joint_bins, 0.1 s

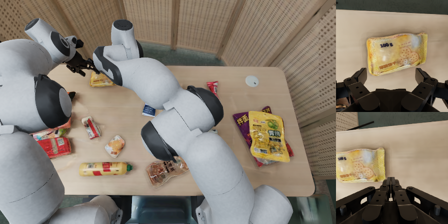R joints 37 54 -9 -69 23 129 -22, 658 191 86, 1 23 -97, -7 -97 -24, 1. L joints 6 40 9 -92 -28 123 -10, 660 353 84, -2 -31 -95, -7 -95 31, 85. Camera 107 -33 903, 37 -2 -93, -2 -100 1

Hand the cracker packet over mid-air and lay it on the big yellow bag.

128 132 128 133 128 128 129 0 129 133 127 133 126 127 128 255
